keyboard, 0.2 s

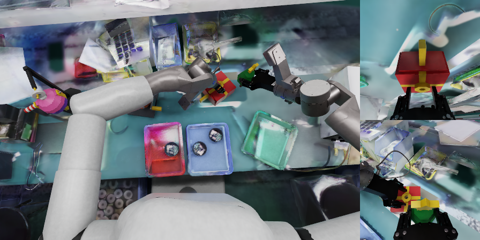R 232 672 355, -46 65 61, 80 0 61, 50. L 137 771 367, 39 88 28, -60 1 80, 47. Camera 855, -3 96 27, 100 4 0

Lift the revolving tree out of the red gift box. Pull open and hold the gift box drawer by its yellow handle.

R> x43 L> a7 r8 s5
